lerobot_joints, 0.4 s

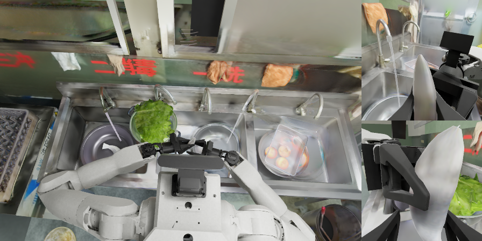R joints 11 -44 24 126 -33 -3 35, 360 -13 191, 24 97 0, 97 -24 0, 52. L joints 23 60 -59 -129 54 -3 15, 367 -20 229, 23 -97 -1, -97 -23 10, 20. Camera -27 22 1310, 43 1 -90, 4 -100 0
{"right_j1.pos": 10.6, "right_j2.pos": -44.0, "right_j3.pos": 24.5, "right_j4.pos": 126.5, "right_j5.pos": -33.0, "right_j6.pos": -3.3, "right_j7.pos": 35.3, "right_grip.pos": 58, "left_j1.pos": 22.7, "left_j2.pos": 60.3, "left_j3.pos": -59.1, "left_j4.pos": -129.2, "left_j5.pos": 53.5, "left_j6.pos": -3.1, "left_j7.pos": 14.6, "left_grip.pos": 22}

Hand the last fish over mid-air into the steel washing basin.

{"right_j1.pos": 13.2, "right_j2.pos": -46.2, "right_j3.pos": 22.1, "right_j4.pos": 127.0, "right_j5.pos": -34.3, "right_j6.pos": -1.7, "right_j7.pos": 35.3, "right_grip.pos": 59, "left_j1.pos": 21.7, "left_j2.pos": 63.2, "left_j3.pos": -58.6, "left_j4.pos": -129.5, "left_j5.pos": 54.2, "left_j6.pos": -6.0, "left_j7.pos": 16.4, "left_grip.pos": 17}
